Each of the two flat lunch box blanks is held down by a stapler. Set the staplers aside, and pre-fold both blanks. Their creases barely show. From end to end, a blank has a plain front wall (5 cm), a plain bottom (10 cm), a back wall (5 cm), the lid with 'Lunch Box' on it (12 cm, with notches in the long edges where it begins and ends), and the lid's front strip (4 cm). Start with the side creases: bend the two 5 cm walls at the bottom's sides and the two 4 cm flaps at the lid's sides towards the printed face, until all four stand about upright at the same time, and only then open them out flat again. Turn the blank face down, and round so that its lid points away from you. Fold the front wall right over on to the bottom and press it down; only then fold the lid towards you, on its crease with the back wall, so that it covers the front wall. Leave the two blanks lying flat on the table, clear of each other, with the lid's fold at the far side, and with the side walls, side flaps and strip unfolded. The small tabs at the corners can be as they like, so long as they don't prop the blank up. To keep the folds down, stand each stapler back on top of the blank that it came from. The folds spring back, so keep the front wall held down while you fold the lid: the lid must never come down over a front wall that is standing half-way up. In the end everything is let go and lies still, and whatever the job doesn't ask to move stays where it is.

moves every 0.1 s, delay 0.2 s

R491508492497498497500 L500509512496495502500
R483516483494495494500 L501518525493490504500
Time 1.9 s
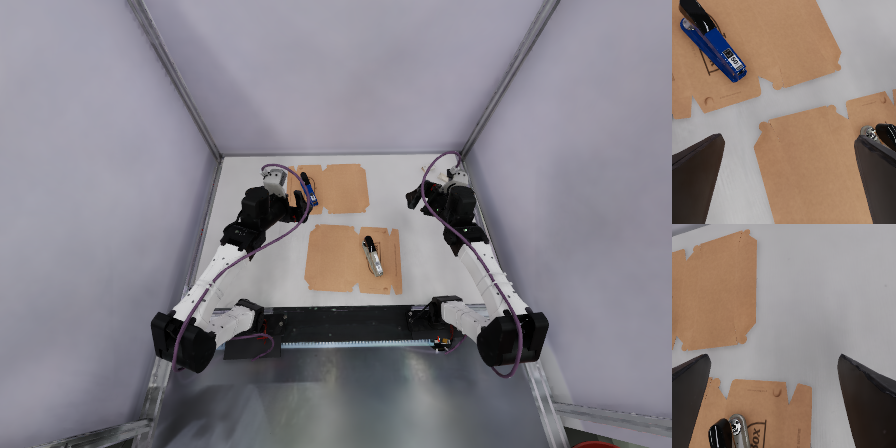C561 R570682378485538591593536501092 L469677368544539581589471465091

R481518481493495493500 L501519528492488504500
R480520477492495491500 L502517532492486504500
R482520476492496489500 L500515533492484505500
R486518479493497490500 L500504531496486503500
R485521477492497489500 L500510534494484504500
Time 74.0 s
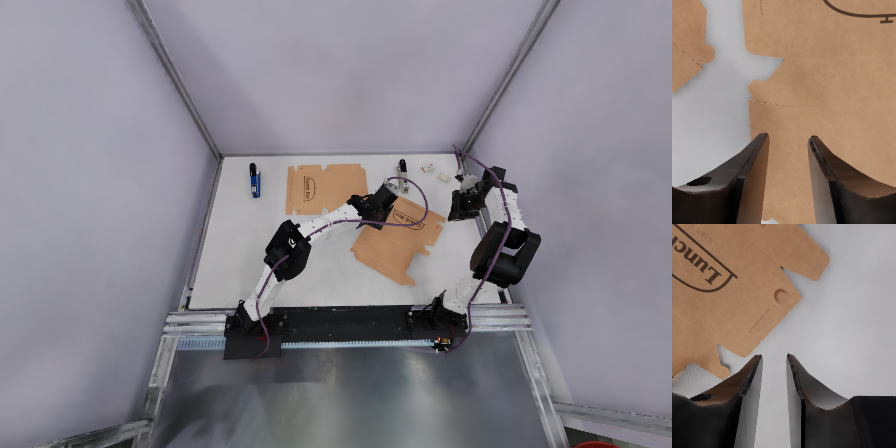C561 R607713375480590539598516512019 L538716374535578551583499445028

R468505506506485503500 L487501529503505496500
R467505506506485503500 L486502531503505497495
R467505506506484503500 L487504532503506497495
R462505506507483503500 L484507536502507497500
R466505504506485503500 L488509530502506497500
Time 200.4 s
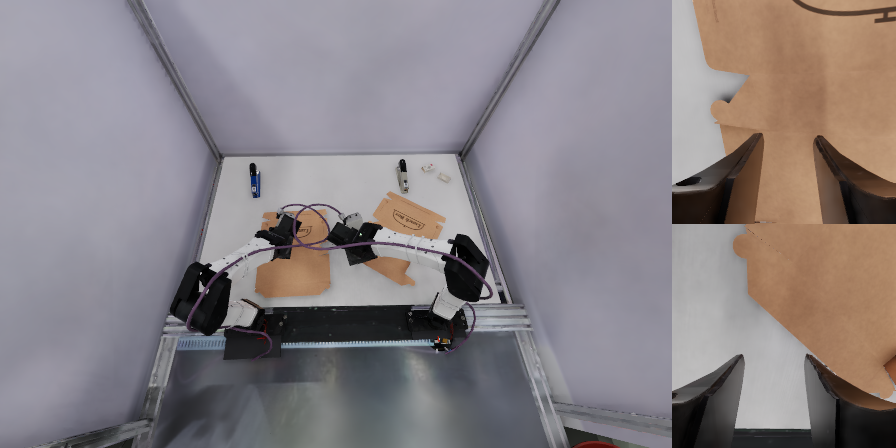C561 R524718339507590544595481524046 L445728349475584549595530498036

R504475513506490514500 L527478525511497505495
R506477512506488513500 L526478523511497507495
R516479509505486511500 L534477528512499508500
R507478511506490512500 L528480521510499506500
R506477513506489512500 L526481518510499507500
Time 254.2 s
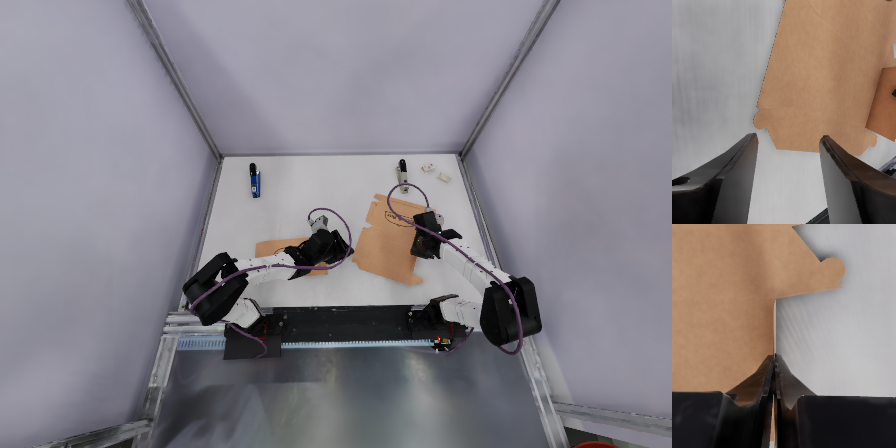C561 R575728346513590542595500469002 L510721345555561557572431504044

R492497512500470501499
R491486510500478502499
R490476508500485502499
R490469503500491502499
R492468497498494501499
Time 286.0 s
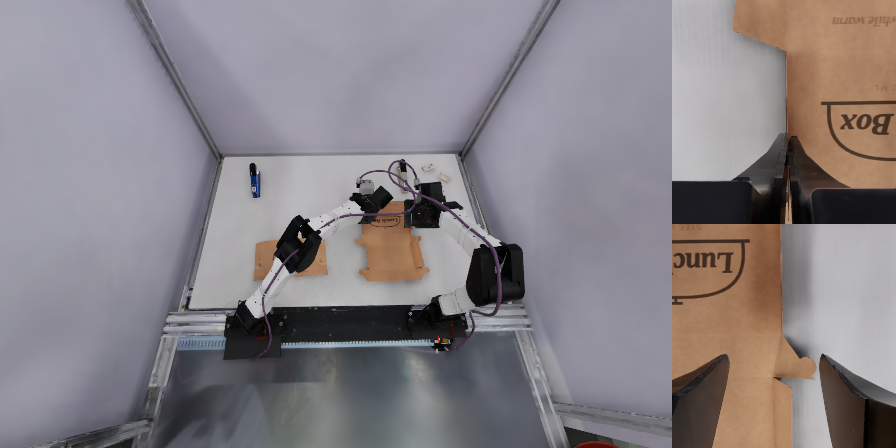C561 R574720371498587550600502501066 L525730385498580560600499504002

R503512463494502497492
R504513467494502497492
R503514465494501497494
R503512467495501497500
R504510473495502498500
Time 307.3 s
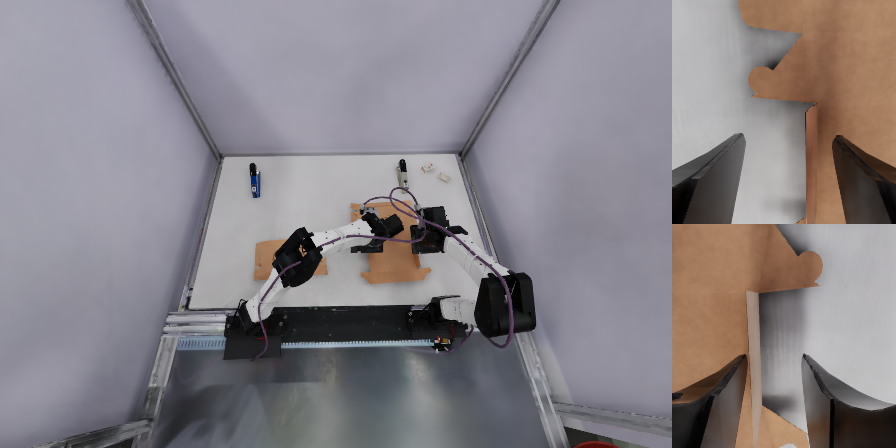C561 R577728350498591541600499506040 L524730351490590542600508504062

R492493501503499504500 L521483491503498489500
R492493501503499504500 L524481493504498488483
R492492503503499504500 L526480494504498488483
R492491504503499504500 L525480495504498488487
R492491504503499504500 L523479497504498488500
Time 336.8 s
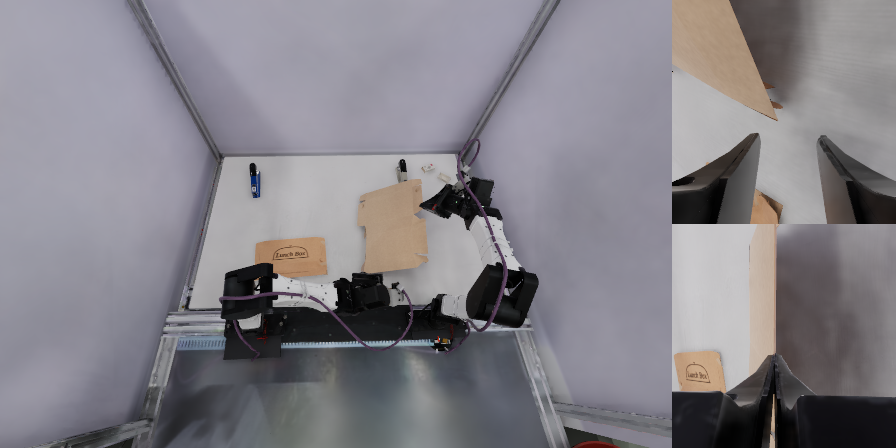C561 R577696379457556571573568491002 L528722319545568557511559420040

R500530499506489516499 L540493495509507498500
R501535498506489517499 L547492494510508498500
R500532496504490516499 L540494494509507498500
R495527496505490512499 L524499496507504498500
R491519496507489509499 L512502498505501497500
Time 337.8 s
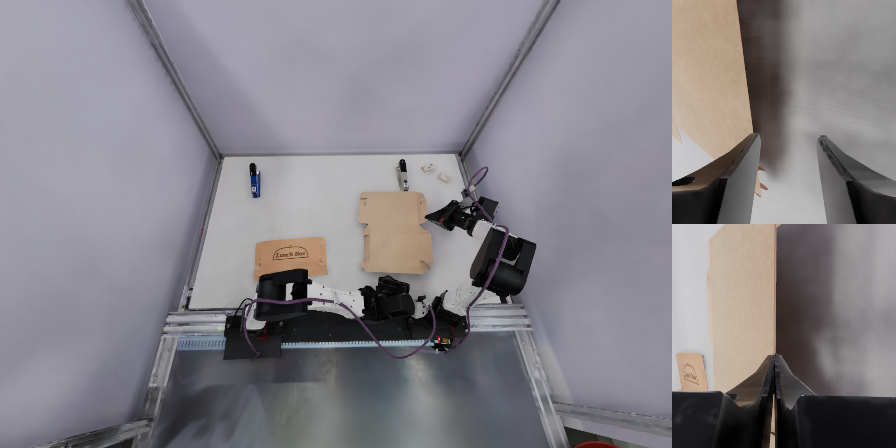C561 R587717380448548570562578492002 L547725316553564557499567426040

R487513492503492508499 L500507499503499499500
R487513491502492508499 L499508499503499499500
R487514491502492508499 L498508499503499499500
R487511490502492508499 L498507499503499499500
R486509490502492508499 L499505498503499499500
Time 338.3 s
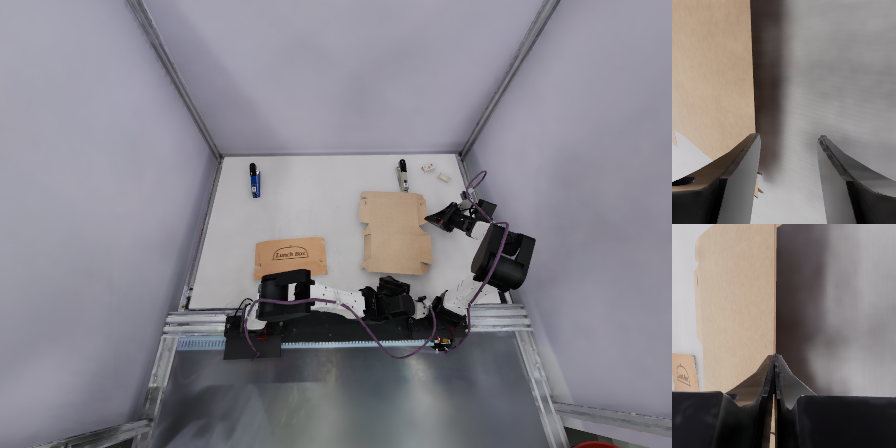C561 R588721381448548571562578493002 L548726316553563557500567426040

R485506489502492508499 L499503498503499499500
R485505490502492509499 L499503499503499499500
R485505489502492509499 L499502499503498499500
R485505489502492509499 L499502498503499499500
R485504490501493508499 L498502498
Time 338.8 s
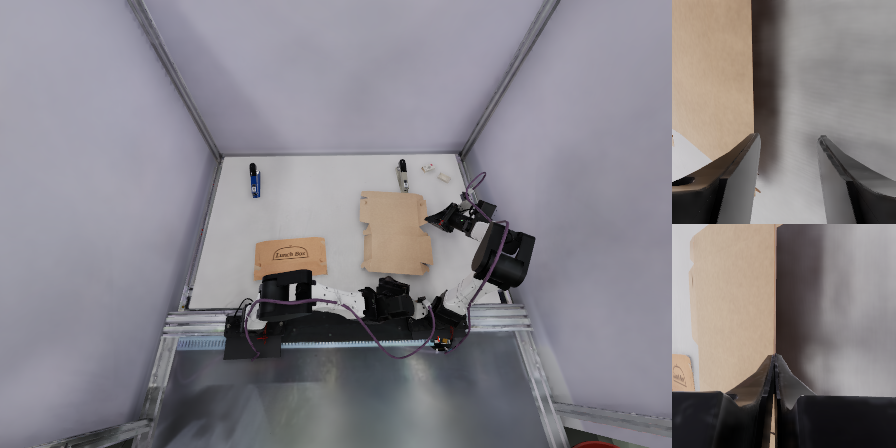C561 R589723381448547571562578494002 L548727316553563557500567426040

R488499493502494507499 L498502499
R491494497503495505499
R494493499503496503499
R495496499501498502499
R498499499
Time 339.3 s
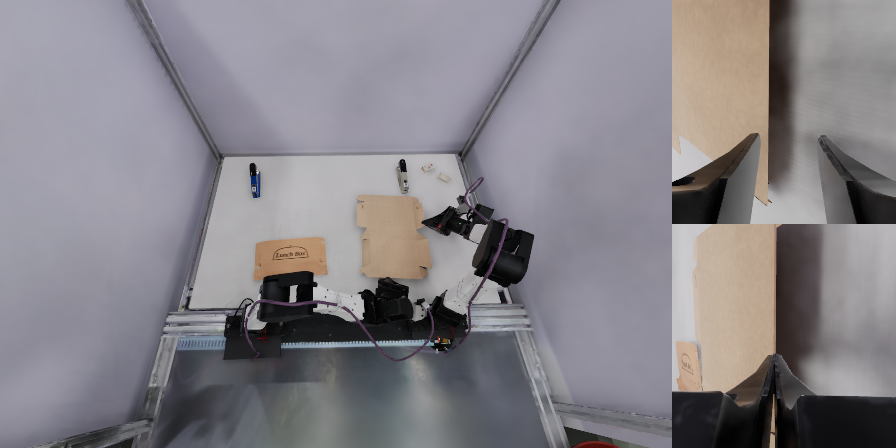C561 R586725379442544569558581497002 L548728316553561559501569428040

hold
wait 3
L499486499
L498472499
L490465509
L486456519
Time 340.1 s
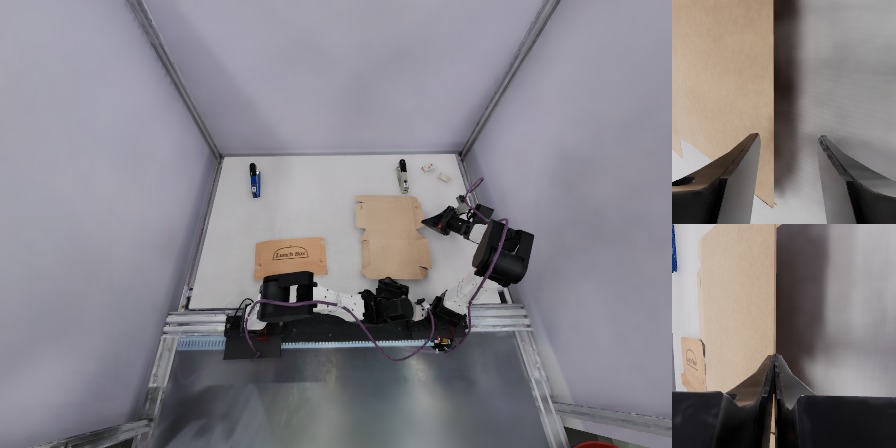C561 R585724379440542568557582500002 L547728316553561559500569428040

L484457531499500496500
L481469540499500496500
L478485544
L482497542
L489497540498504498500
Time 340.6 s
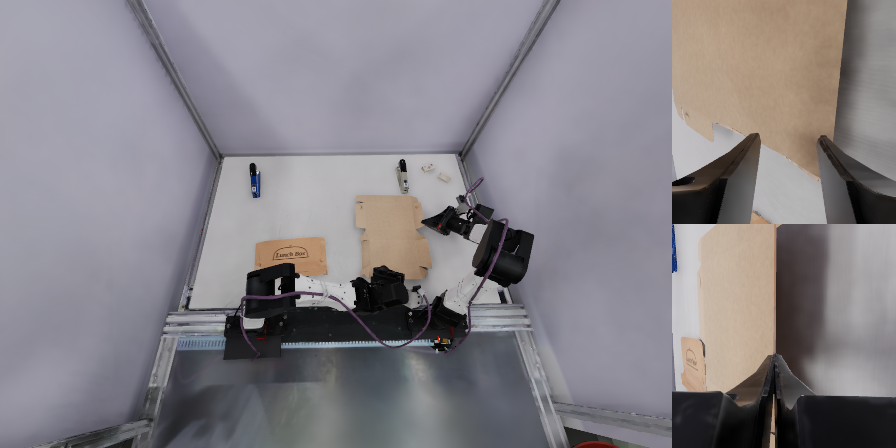C561 R585724379440542568557582500002 L543718323552560560502570429040

L496492537499504495500
R502500500 L503494526499505494500
R504500500 L506500516500505494500
R508500500 L514506505499505494500
R511500500 L520511502499504495500
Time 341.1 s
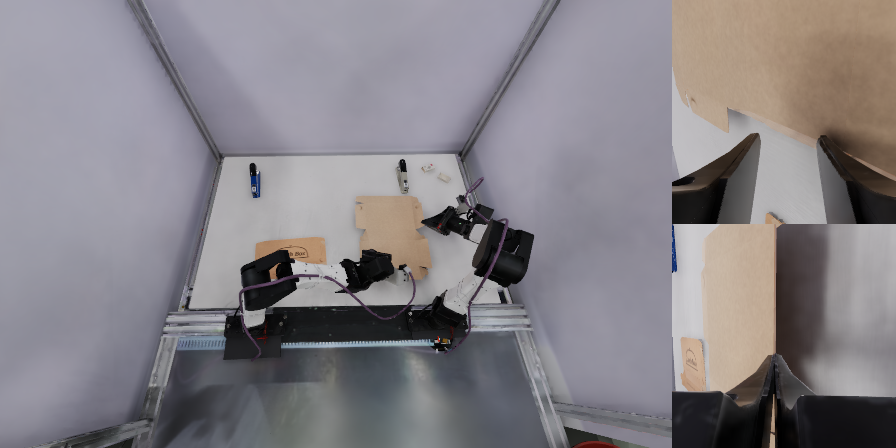C561 R585724379440542568557582499002 L534722340548563561501569428040

R510500501 L519510499499503496500
R507498503 L517512499498503497500
R505496504502497500499 L515507500499503496500
R506495506503497499499 L516503501499502495500
R504494506503497499499 L516500500499502495500
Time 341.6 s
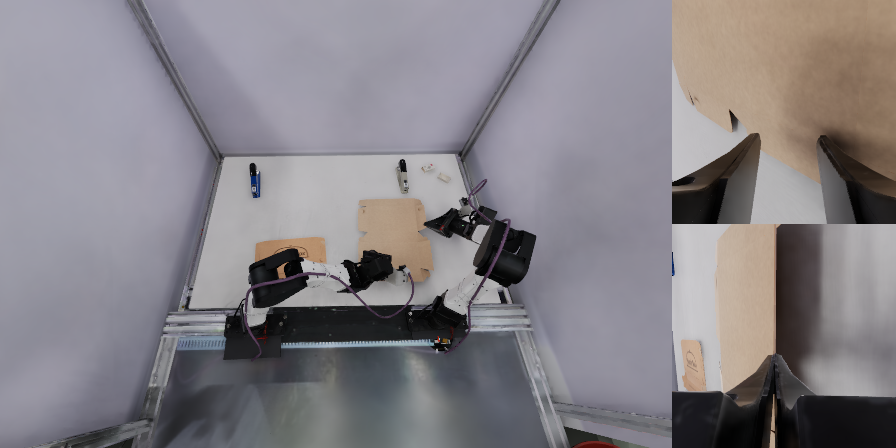C561 R588725377441543568556583495002 L536728342549563560500569428040

R503494505503497500499 L514501500499502495500
R502494504503498500499 L512501500499502495500
R502494504503498500499 L512502500499502495500
R501494505503498500499 L510505500499502496500
R501494505503498500499 L508508499498502497500
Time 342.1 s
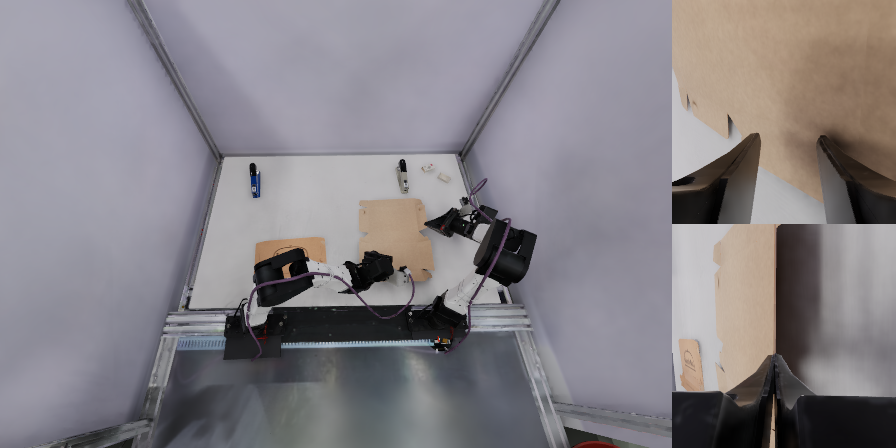C561 R588725377441544568557582496002 L538731343551562561501570428040

R501494504503498501499 L506508498498502498500
R500495503502498501499 L504508497497502499500
R499497501 L503508496497502500500
R499498500 L502508496497502501500
L501508496497502501500
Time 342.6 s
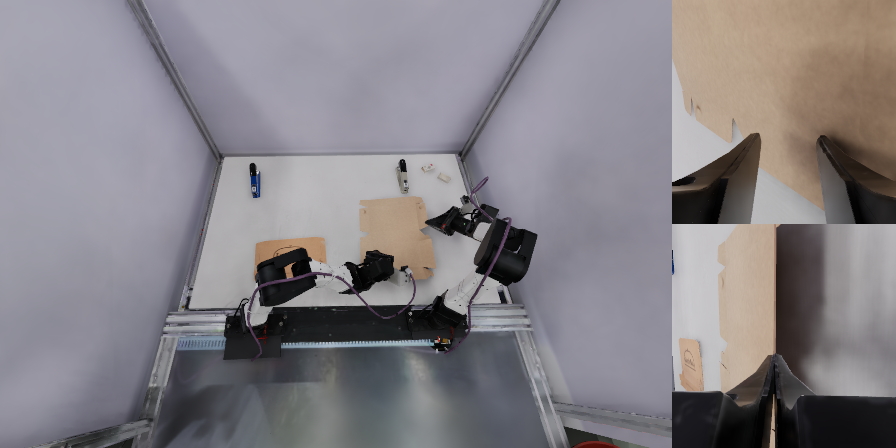C561 R589724379440543568557582498002 L540731343553559561503571430040

L501508496497502501500
L501507496497502501500
L501507496497502501500
L501507496497502501500
L501507496497501501500
L501506496497501501500
L501506496497501501500
L500506497497501501500
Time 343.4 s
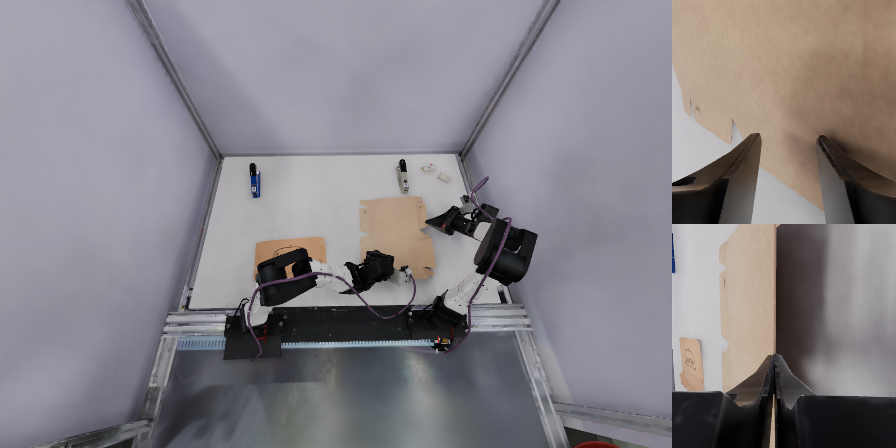C561 R589724379440542568557582499002 L540731343553559561503571430039

L500495495497501501500
L500484494497501501500
L503474483497503501500
L504464474498504500500
L505462474499504499500
R499500501 L510461468500502496500
R496500501 L513462467502499494500
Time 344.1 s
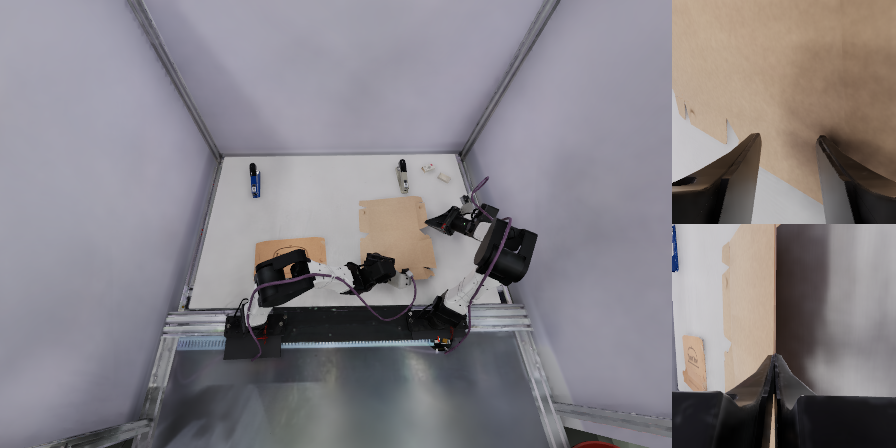C561 R588724378439542568556583499002 L540731339552564557497568427039

R493499501 L514465462503497493500
R495499501 L511466474504496493500
R491498501 L510471477504495493500
R490497500 L509475481504493493500
R490496500501502498499 L509479480505493493500
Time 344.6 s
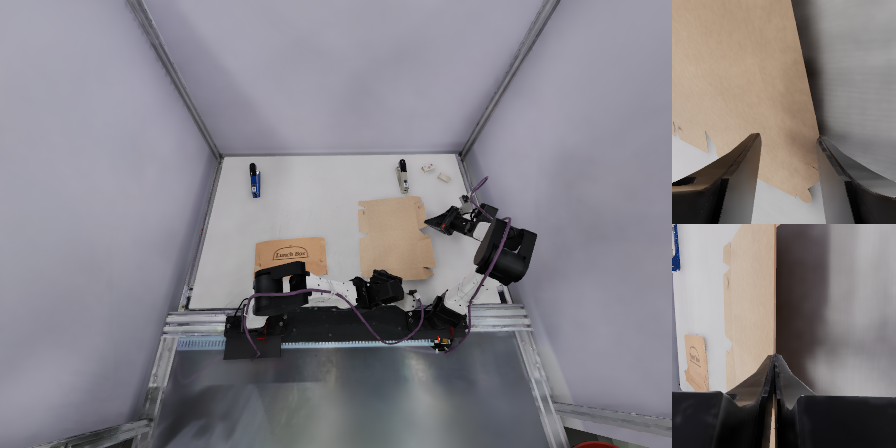C561 R588724378439541567555583499002 L543730323555567551490565425039

R493493501501502497499 L510488485505493493500
R497491502501503497499 L509496493505494494500
R500493502501503496499 L506498504504493495500
R500493502500503497499 L508493510505494494500
R500494501499503497499 L508491510504495493500
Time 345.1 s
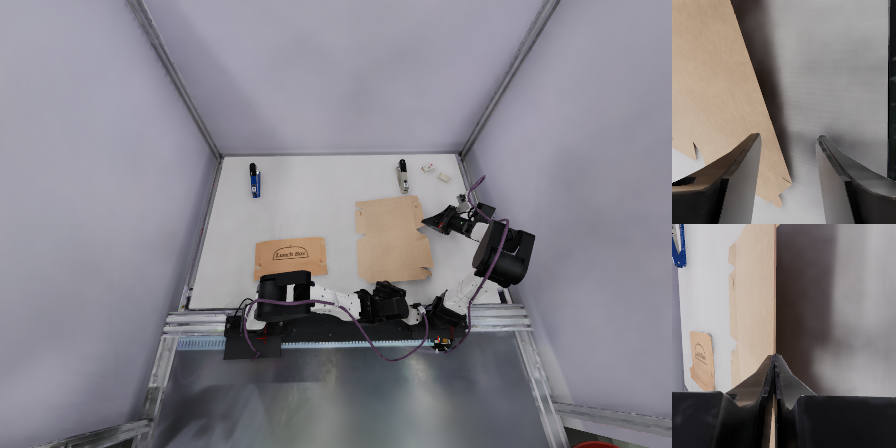C561 R584722378437540566554584500002 L546731314555566551491566425039

R499495501499503497499 L507494511504495494500
R499495502499503497499 L506495510503496495500
R500494502499503497499 L503498509503496497500
R500494502499503497499 L501501509502496498500
R501494502499503497499 L500504510502496498500
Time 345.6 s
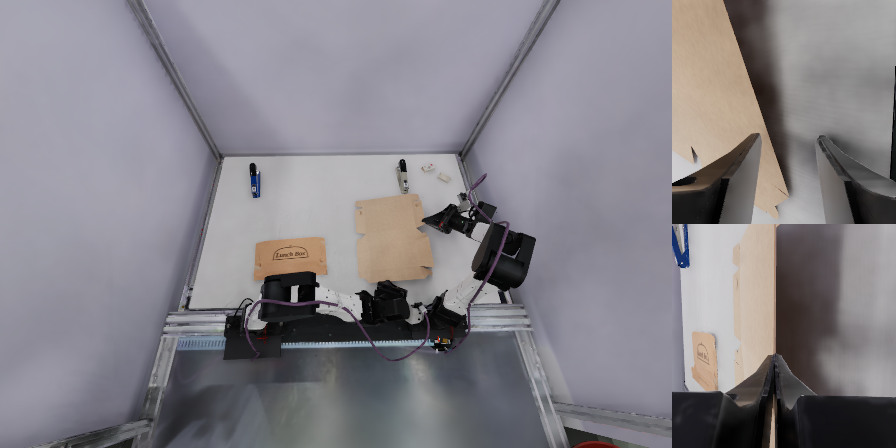C561 R584719378437540567555584501002 L548732314556563554495568426039

R501493503499503497499 L499506510502497499500
R501494504499503497499 L497506509501497500500
R502495505499503497499 L495506508501497501500
R502496506500503496499 L493507507500497502500
R503496506500503496499 L493507506500497503500
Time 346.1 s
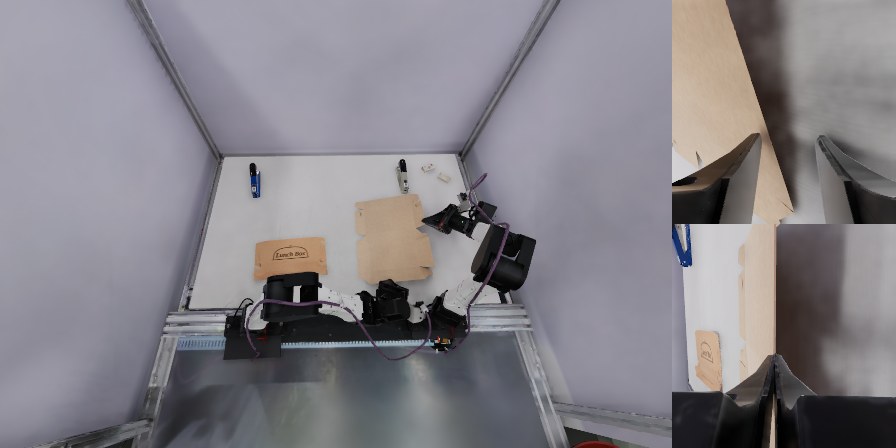C561 R584718377437540566554584500002 L550732316558560556498569428039

R503496506501503496499 L492507506501497503500
R503496506501503496499 L492507506501497503500
R503496506501503496499 L492507506501497503500
R503497505501502497499 L492507506500498503500
R502498504 L492507506500498503500
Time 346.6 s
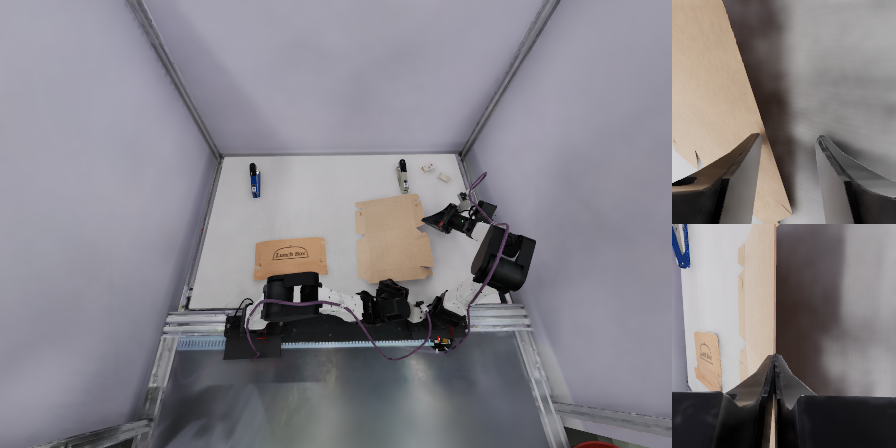C561 R583718377438541567555584499002 L550732316558559556499569428039

R502500502 L492507506500498503500
L492507506500498503500
L492507505500498503500
L492507505501498503500
L492507504501498504500
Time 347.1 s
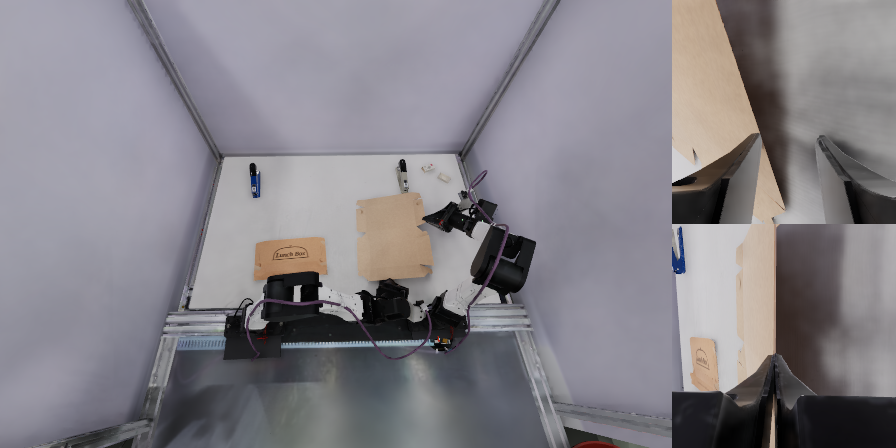C561 R584717378440543568557582498002 L550732316558559556500569428039

L492506504501498504500
L492507504500498504500
L492507504500498504500
R500505500 L490505507500499504513
R501511500 L489503509500500504513
R500511499 L489506512500500504511
